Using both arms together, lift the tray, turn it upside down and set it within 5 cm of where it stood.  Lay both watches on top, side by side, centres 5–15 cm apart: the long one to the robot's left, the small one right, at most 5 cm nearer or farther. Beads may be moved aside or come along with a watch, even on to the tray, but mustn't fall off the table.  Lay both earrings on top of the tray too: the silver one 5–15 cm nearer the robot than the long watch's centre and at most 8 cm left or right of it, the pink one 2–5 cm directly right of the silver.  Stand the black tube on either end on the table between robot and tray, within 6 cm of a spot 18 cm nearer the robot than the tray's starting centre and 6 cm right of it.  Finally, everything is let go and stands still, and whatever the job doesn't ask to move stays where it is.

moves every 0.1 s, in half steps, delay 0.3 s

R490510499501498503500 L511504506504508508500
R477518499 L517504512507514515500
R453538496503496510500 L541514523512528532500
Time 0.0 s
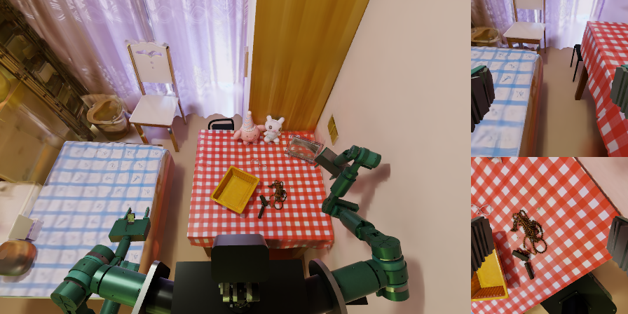C557 R601753396499596529574520436080e596744347 L380783360497540592600498504080e384757221

R434554496506494515500 L561520532519542544500
R424564493506492515500 L571524535521548550500
R422566492506492515500 L574524538522550552500
R420568492506492515500 L576524539522552554500
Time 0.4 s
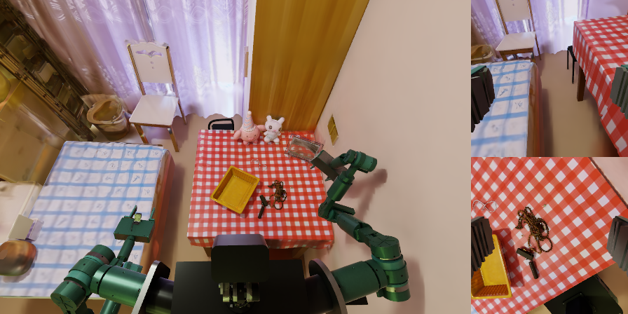C557 R595759397495595532574525438080e592748343 L387786363506535594598515488080e380757223

R420568494506490515500 L576524539522552554500
R420568492506490515500 L574526538522552552500
R418568491505492516500 L576526539522552552500
R418568491505492516500e496536427 L575526541524552555500
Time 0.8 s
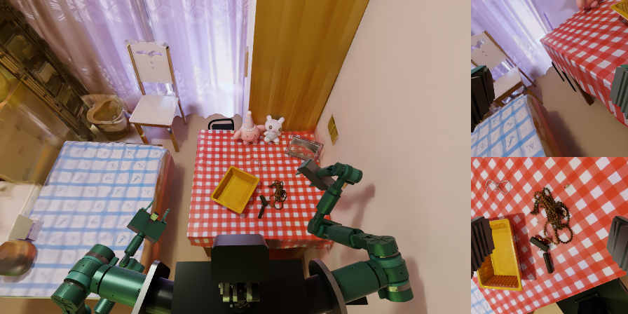C557 R580772396483592536574536444080e581757328 L404793370530527591574554459080e367761233

R420568492506492515500e511536430 L573524540524552555500
R425568491506492515500 L571524539522552552500
R422566492506492515500 L572526542522552552500
R418566491507492515500e516522442 L570526543524550555500
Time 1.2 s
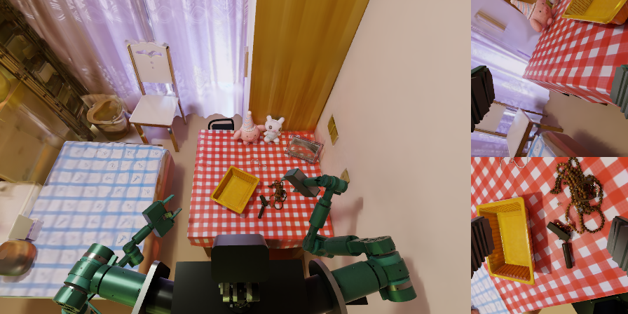C557 R561788395469586540572549451080e576765311 L424800378556531577522584450080e350761260

R418566491507492515500e528524448 L569524545524550555500
R425570491506490515500 L569520547524552553500
R425568491506492515500 L565518550524552553500
R429558490506492513500 L560514546522544546500
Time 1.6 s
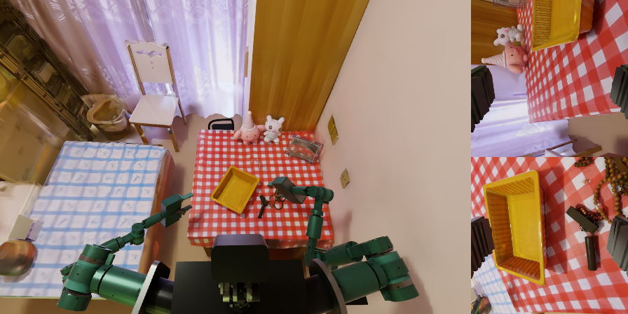C557 R544802394457579543568560458080e577769299 L441808383568546557469589465080e340751297

R436550491504492512500e530510485 L553508548521538539500
R455534495501496509500e539512498 L537504534514526528500
R474522495501496503500 L526496524509516516500
R489510496 L513494513504508506500
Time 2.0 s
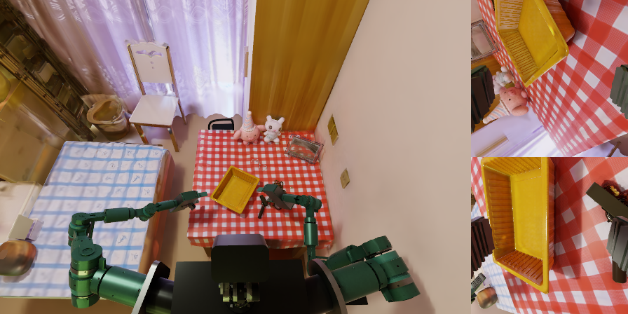C557 R529813393446572544564569465080e580771292 L453815392565563543433574495080e346733331

R495504496 L504494506
R495502496 L499496504
R494500498 L501494504
R496500499 L501494503
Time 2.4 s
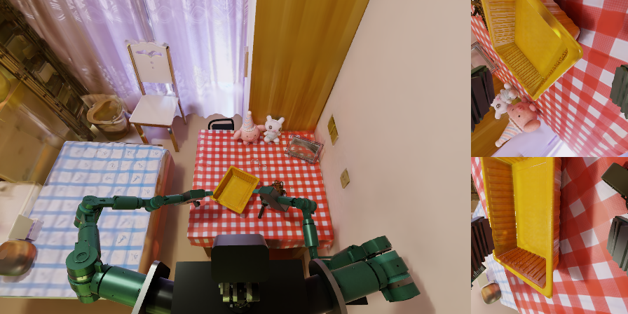C557 R528817393446571544563569465080e583772292 L457815394564566540428569502080e353726342

R497502497 L499494504
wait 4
R490512505500500500495
R481522512500500500495
R475532517500502500491
R471536522500502500491e509498524
R469538521500500500491e514498532
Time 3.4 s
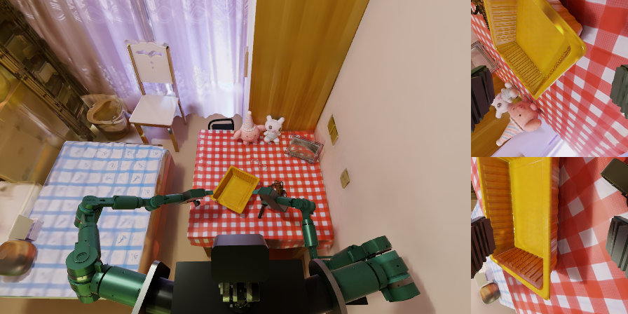C557 R527819394446572543563569465078e583772293 L457814394564565540428569503080e353726342

R474536525502500501491
R481526519500500500491
R485514512500500500491
R492506506500500500491
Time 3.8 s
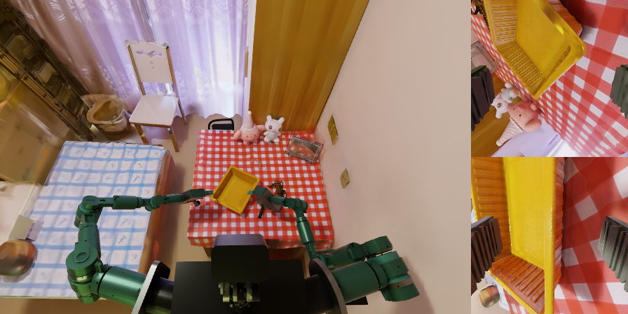C557 R520827398445572544563569465067e583771297 L457814394564565540428569503080e353726342

R497504501500500500491e518502508
R500502500500500500491e519504506
R502502501500500500491
R502500501500500500491
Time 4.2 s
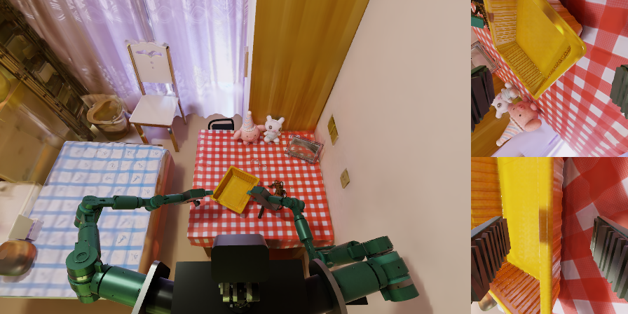C557 R517830399445571544563570465054e582770301 L457814394564565540428569503080e353726342

R500500500500500500491
R500500500500500500491
R500500500500500500491
R500500500500500500491
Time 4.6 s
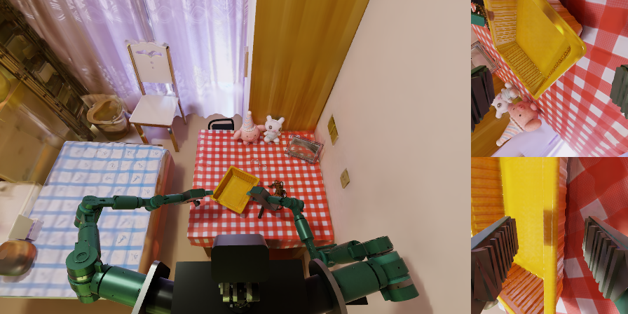C557 R517830400445571544563570465044e584770301 L457814394564565540428569503080e353726342

R500500500500500500491
R500500500500500500491
R500500500500500500491
R500500500500500500491
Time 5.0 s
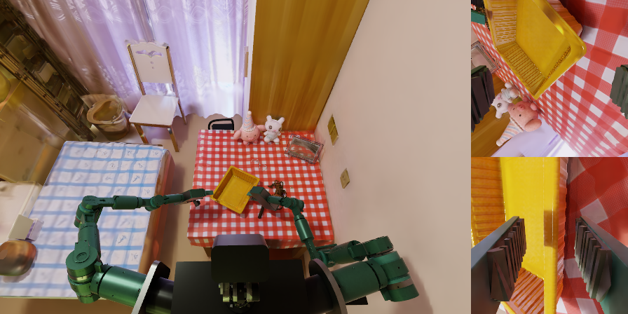C557 R517830400445571544563570465031e584770301 L457814394564565540428569503080e353726342

R500500500500500500491
R500500500500500500491
R500500500500500500491
R500500500500500500492
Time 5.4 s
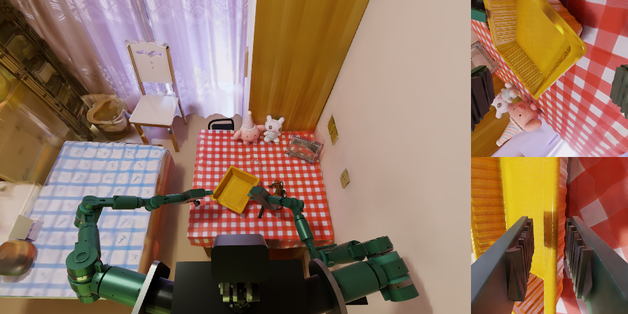C557 R517830400445571544563570465021e584770301 L457814394564565540428569503080e353726342

R500500500500500500494
R500500500500500500495
R500500500500500500495
R500500500500500500495
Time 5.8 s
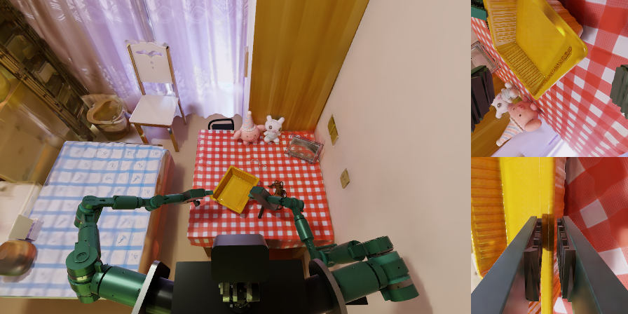C557 R517830400445571544563570465010e584770301 L457814394564565540428569503080e353726342

R500500500500500500495
R500498500500496500506
R501496503500494500500
R504496506500486500500
R504496506500478500500 L502502501
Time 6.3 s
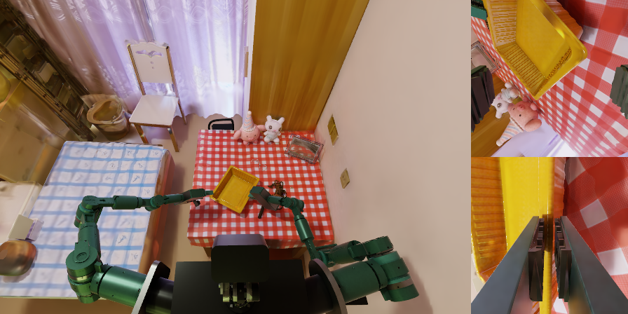C557 R517830400445571544563570465008e584770302 L457814394564565540428569503080e353726342

R506498508500474500500 L503502503
R506500508500474500500 L502502507
R505498510500474500500 L504504512502502501500
R503498510500474500500 L505506516
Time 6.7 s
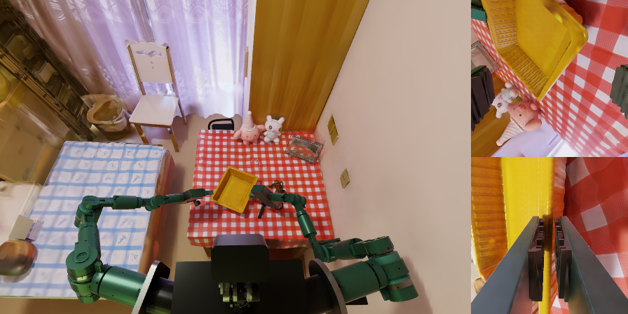C557 R518829401439571535567570475008e589769309 L457814395564565540428569503080e353727342

R501498509500478500500 L506508519502504501500
R501500509500480500500 L507508522502506501500
R501500504500486500500 L507506517
R501500504500492500500 L505506510
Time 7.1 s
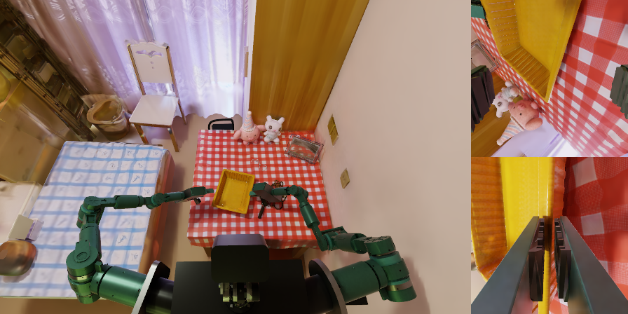C557 R518829402434571524571569487007e592766319 L458815398565565540428569505080e355728341

L502504505
hold
hold
hold
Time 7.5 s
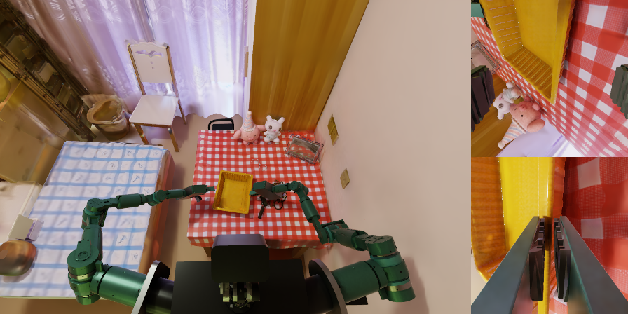C557 R518830403433572519572569492007e593763324 L459816401565565539428569506080e356731341

R500500500500500500533 L508512509503502499495
R500500500500500500533 L514524520504502499495
R498500499500500500525 L526538522504502499491
R497500501500502500514 L534540524505502498491
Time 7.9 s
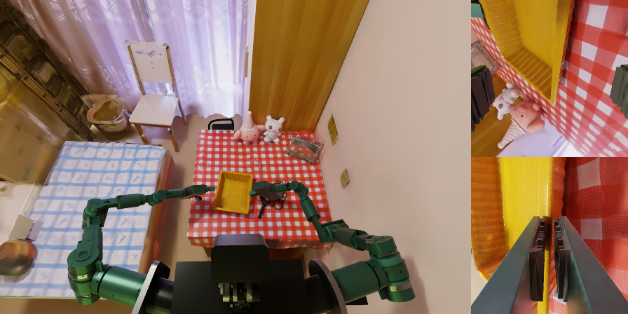C557 R518830403433572519572569492015e593763324 L459816402566564540428569508078e358734339

R496502501500504500500 L538542519501500498491
R491504501500504500500 L538540517498500499491
R491504501500506500500 L529526514500500500491
R491504501499506502500 L521516507500500500491
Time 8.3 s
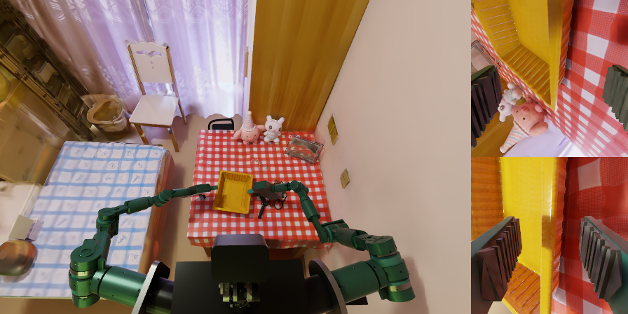C557 R518829404433571520572569492040e593763324 L465825408566563541428569511067e367744335

R494502500500504500495 L511508504500500500491
R497500501500502500495 L506502502501500498491
R500500500500500500491 L503500499500500500491
R500500500500500500491 L501500498498498499491
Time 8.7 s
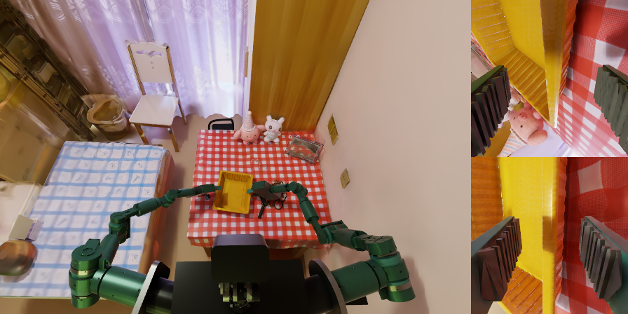C557 R517830404434572522571569489039e592763323 L469828410566563541428569511054e375749334

R500500500500500500491 L497502501500500500491
R500500500500500500491 L499500502500500500491
R500500500500500500491 L503500499500500500491
R500500500500500500491 L500500500500500500491
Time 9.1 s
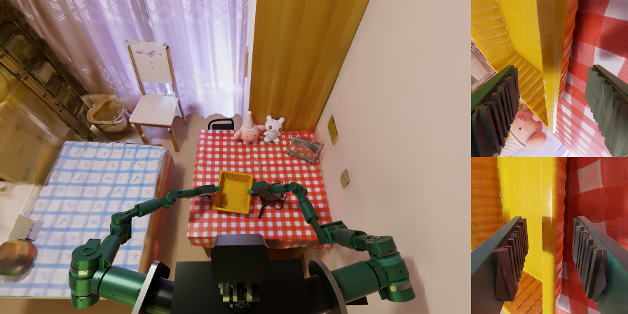C557 R517831404434572522571569489028e592763323 L470828410567562541429569511042e375749334

R500500500500500500491 L500500500500500500491
R500500500500500500491 L500500500500500500491
R500500500500500500492 L500500500500500500491
R500500500500500500494 L500500500500500500491
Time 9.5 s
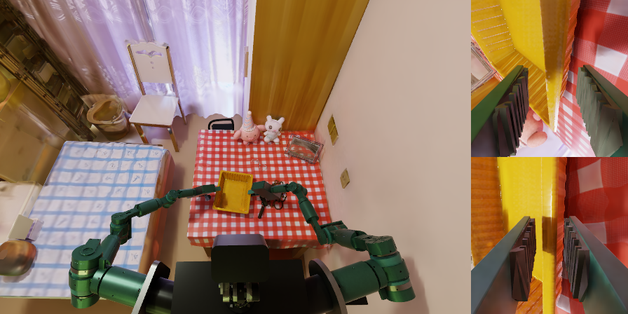C557 R517831404434572522571569489018e592763323 L470829410567563541429569511031e375749334

R500500500500500500495 L500500500500500500491
R500500500500500500495 L500500500500500500491
R500500500500500500495 L500500500500500500492
R500500500500500500506 L499500502500500500494
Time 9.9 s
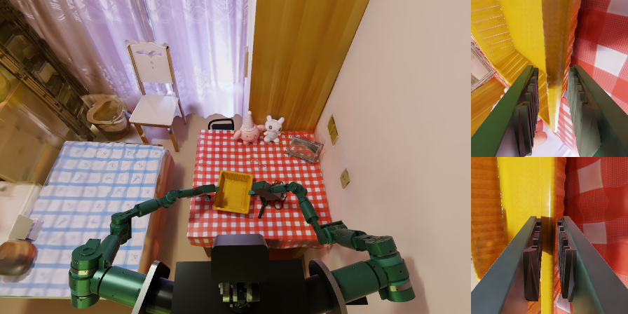C557 R517831404434572522571569489011e592763323 L470829410567563541429569511017e375749334

L500500500500500500495
L500500500500500500495
L500500500500500500495
L500500500500500500506
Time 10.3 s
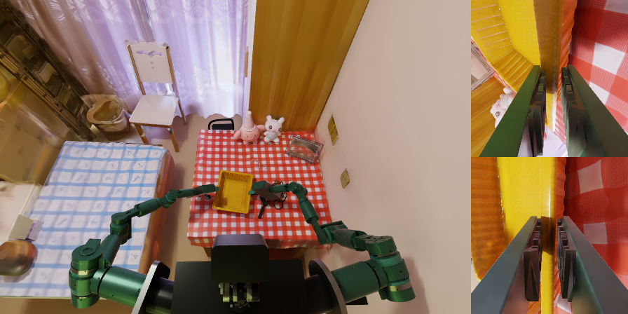C557 R517830404434571522571569489011e592763323 L469829410566563541428569511011e375749334

hold
R500496500501500503500 L500496500499500497500
R500494500 L500492500
R501486496497498508500 L499486496494500492500
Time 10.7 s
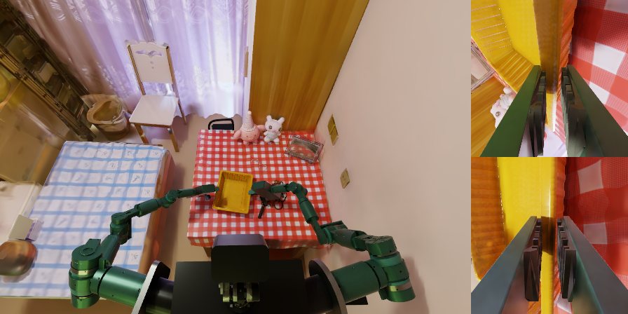C557 R517830404434571522571569489011e592763323 L469829410566563541428569511011e375749333

R502478494495498513500 L500478494489502488500
R503472492496498518500 L499472489486502485500
R505470491493498521500 L500470487486500485500
R506468489490498522500 L501468485485498482500
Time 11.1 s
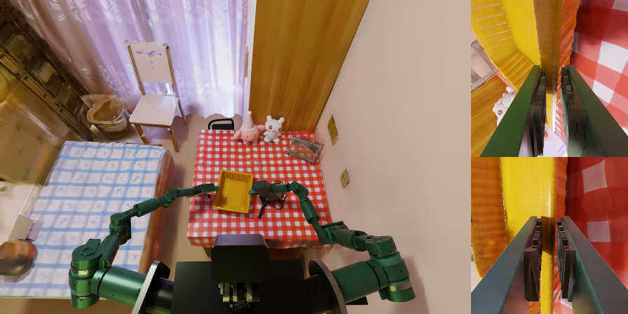C557 R517828404431569521568572489011e593764323 L469827409569561539431572509011e374749333

R505468487488498521500 L500468483483496482500
R506462481485502526500 L501462477476494477500
R508458477479504529500 L502460471471492475500
R508456471470508532500 L504454463461486472500
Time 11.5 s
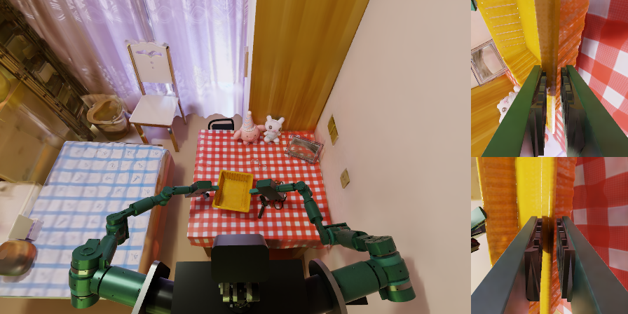C557 R518821401419557515555582485010e595764322 L470819406577555532442582499010e370749332

R509452467463514534506 L504452457453482471500
R510456465457518532500 L503454454447480471500
R510460463452518528506 L503456454444476472500
R507464467448518522500 L504462459443476476500
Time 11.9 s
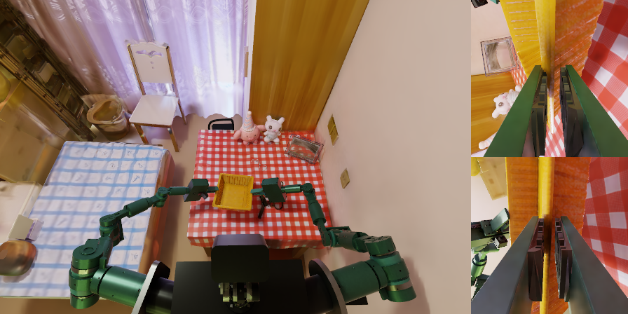C557 R519810395408539511532588464007e597766319 L471810398585547526461587469010e363748330

R507470468445516517506 L504468463443478481500
R505478474447512513500 L502476471444482485500
R505484479446510511506e480502489 L501482477443486487506
R504486482442510508500e478498497 L502486482443488487500
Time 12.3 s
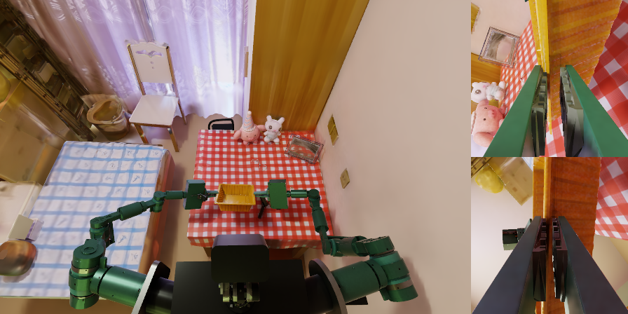C557 R522803389404527512511570429004e596769313 L472802389588541522486570430009e356745329

R500486483439508505500 L502488482439490486506
R501488485438508502500 L501490485438490485500
R500492487438510502500 L502490488438490485506
R498496493440512503500 L502498494440488484500
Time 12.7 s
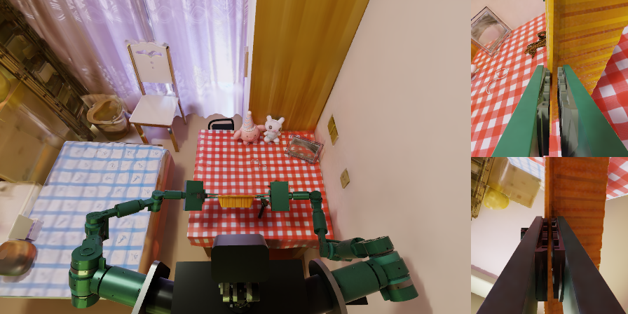C557 R523800384404525508501533405003e593770310 L473799384591539513499532405005e355741332

R499500497442514501500 L501502498442486484506
R499506502443516506506 L502508501442482484500
R499512504442518510500 L501514504442480484500
R498516506442520510500 L502520507441478486500
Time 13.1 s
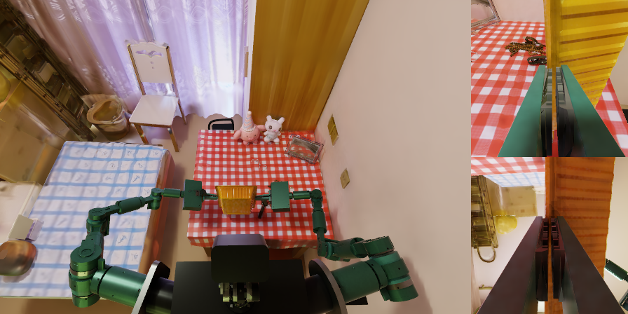C557 R522799382404526504492486401003e591769311 L472798383594533505510487401004e357740334

R499518508446522509500e470496494 L501522509445476487500
R501522511449524508500e468498487 L502524511448474491500
R498524512450526504500 L502528511449472493500
R500534519451526500500 L502536520451470496500
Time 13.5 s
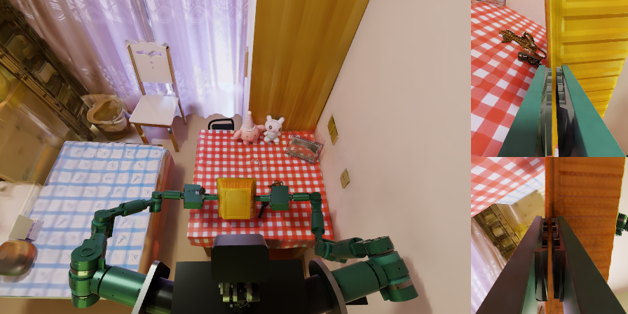C557 R522802383403523508482450415004e588769311 L472801384596526508520451415004e361743333

R500542525451526500500 L501546528451468496500
R500556538452526498500 L504556537454466499500
R501566547453526495500 L503566546454466503500
R502568549459524490500 L505570546459468507500
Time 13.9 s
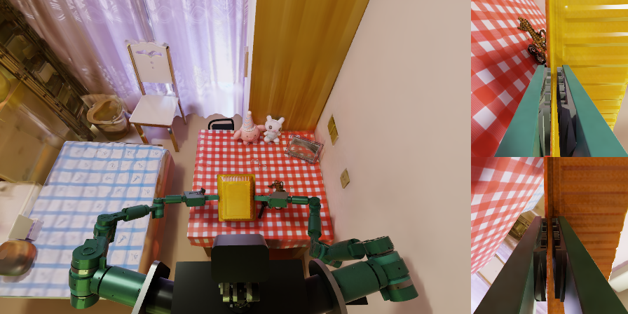C557 R523810388405526519468420450005e583768310 L473809388594527520534421449005e364748331

R503566552466522488500 L505568548467472510500
R502558543476516483500 L503558539476480515500
R501550534481510481500 L502548532483486518500
R502542526486506478506 L499542527491490520500
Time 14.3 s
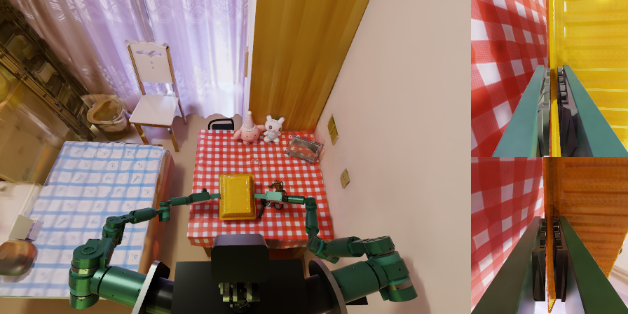C557 R523823397411537526458412480005e581766315 L473822397587538531545413480006e371751330

R500538523491506478500 L500538523492492523506
R500534519493504477500 L500534519494494523500
R499530516495502477500 L500530517496496524500
R500524513496500480500 L500522513497500522500
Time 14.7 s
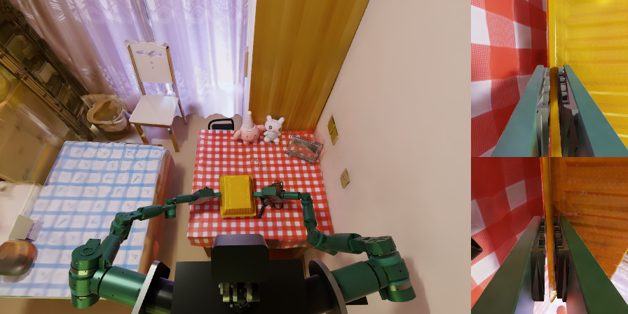C557 R524833404419553527444417495006e581762321 L473833403578553535557418497007e379749334

R499516508498500482500 L501516511500502519500
R501510504500500487500 L500510506502502513500
R501506503501500492500 L501506503502500507500
hold
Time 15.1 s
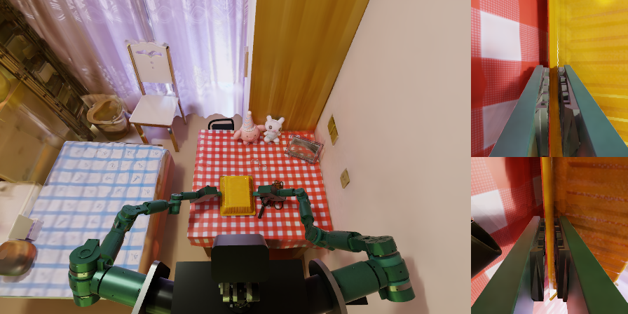C557 R524840407430567525431428500007e579760324 L473839407566567535571429502007e385745340

hold
hold
hold
R503498499500500500514 L498498499500500500514
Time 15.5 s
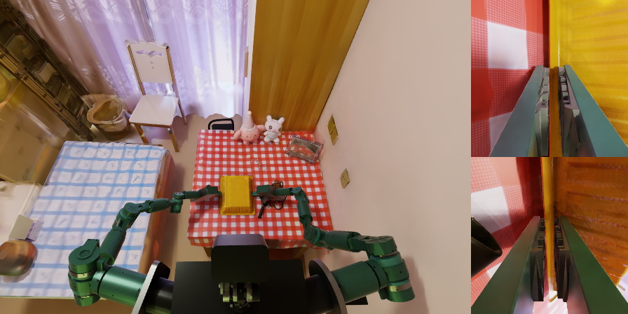C557 R524840407432569526429430500007e578760323 L472840408564569535573432502007e386743341

R503496499500500500507 L496496499500500500506
R508492496 L491490495
R511486493 L486486493
R522470491500500500513 L476470490500500500513
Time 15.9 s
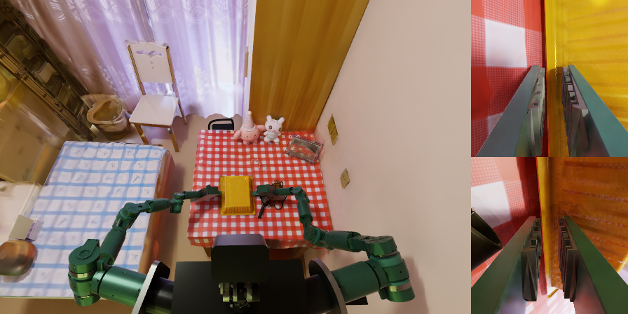C557 R525840408433569526428431499017e578760323 L473839407564569535573432501016e385743342

R532454488500500500513 L469454485500500500513
R530456485505494498520e479504476 L460442476502498501521
R526464486508488494513e478500484 L455436465504496499515
R519470488522476486507 L452446448509494499517
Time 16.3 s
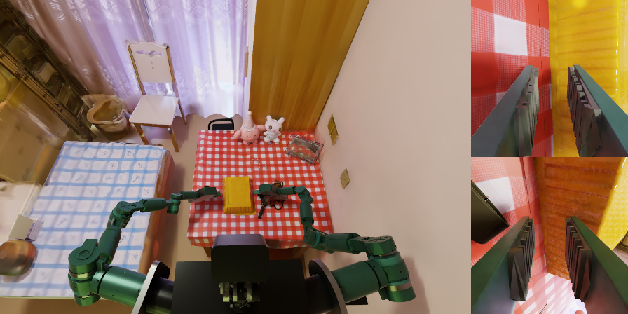C557 R529833406432569526428430499027e577762319 L469834404564569534573432501026e375741341

R517474489535464478500 L455458427511492498510
R513480487546448469500 L456464413512488496514
R512484489555438462500 L455466409514488496510
R508490490555438462500 L455468404514488496514
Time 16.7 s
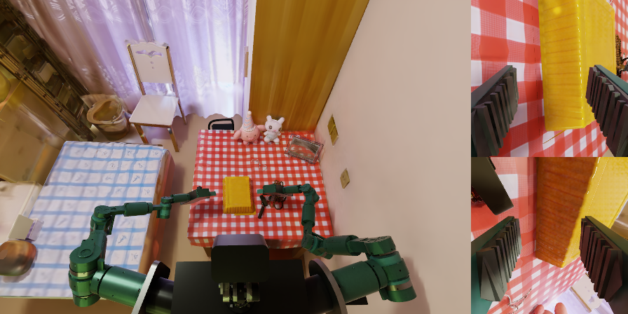C557 R532826403434571526425437480041e576763315 L462822396564566540572431499048e359741334

R506494489552442465500 L457466405515488494510
R504494493544452471505 L463470417512490496511
R506496494536460476505 L469476430510492497507
R504498495524474485500 L480482453507494498506
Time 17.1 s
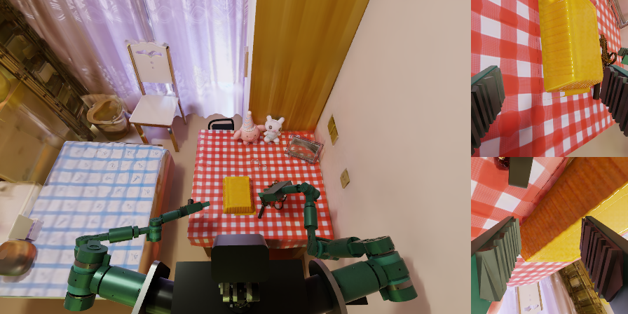C557 R534823401443577528437481425041e582767310 L452813374562558553570428497070e344752305

R503500497514484490500 L488492468
R501498498506492496500 L494494487
L498498499
L499500502
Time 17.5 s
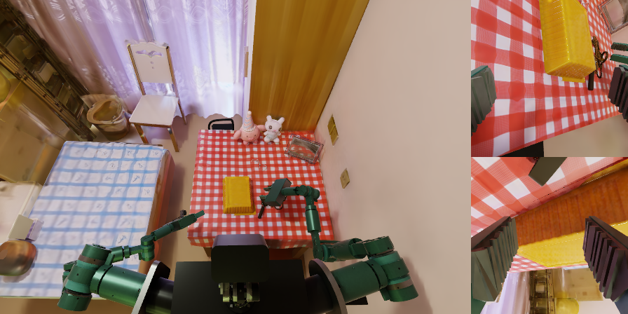C557 R535822400447579532453503412046e587769308 L448810364560554558569428496079e340756288

hold
R500500500503500499500e498500499
R498500499504494495500e500500500
R499502497507486492500e503500503
R499500497513480487500e504500501
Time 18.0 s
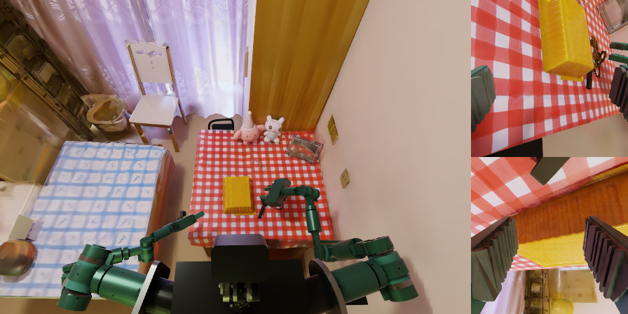C557 R535822400447579532455506411046e588770308 L448809363560554559569428496079e340756287

R499500496516474484500e504500501
R498502493519468481500e506500502
R498502493522464478500e508500503
R498502493523458476500e507500504
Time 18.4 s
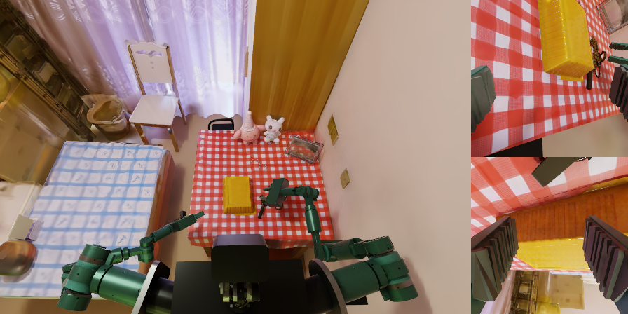C557 R534822399449580531469517406046e588770308 L448809363560554559569428496079e340756287

R500502494524454474500e506498506
R502500494527452471500e509500505
R503500492527448469500e511500504
R503500492527446469500e511500506
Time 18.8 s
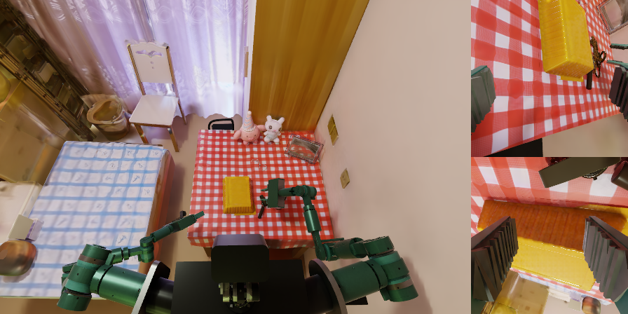C557 R534823397454584530504536407046e590770308 L448809363560554559569428496079e340756287

R502500494527444469500e511500506
R504500493526444467500e511500506
R506500494526444467500e511500506
R506498496526442467500e511500504
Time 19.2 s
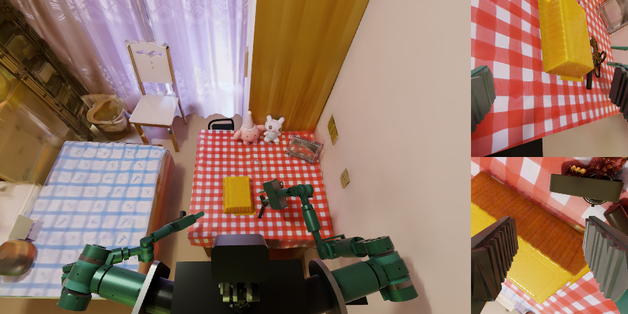C557 R534823396461587531543547423046e592770310 L448809363560554559569428496079e340756287

R506498496524442468500e511500506
R506498496524444468500e511500504
R508498496523448470500e511500504
R508498496521450471500e511498504
